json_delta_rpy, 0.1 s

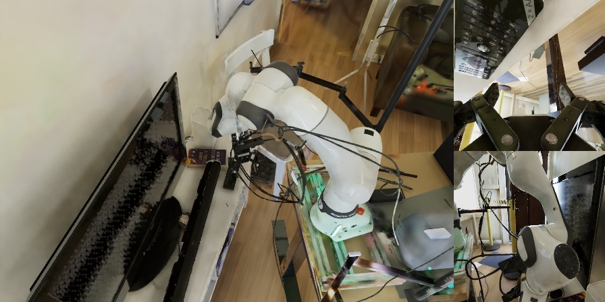R 296 261 52, -63 -16 -76, 28 -96 -3, 89. Camera -472 417 1223, 62 -5 -79, -8 -100 0

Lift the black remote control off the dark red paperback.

{"arm": {"position": {"x": 11.6, "y": 7.6, "z": -2.4}, "rotation": {"roll": -0.2, "pitch": -1.7, "yaw": -5.9}}}
